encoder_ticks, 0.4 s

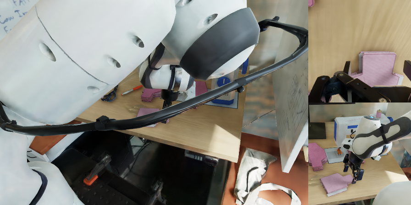R joints -47 59 47 -115 -51 143 -82, 545 68 19, -8 21 -97, -93 -38 0, 88. Camera -14 -303 610, 64 48 -60, 53 -84 -11
1514,2715,2577,742,1466,3677,1117,88

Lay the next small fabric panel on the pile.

1511,2713,2583,739,1471,3671,1117,88
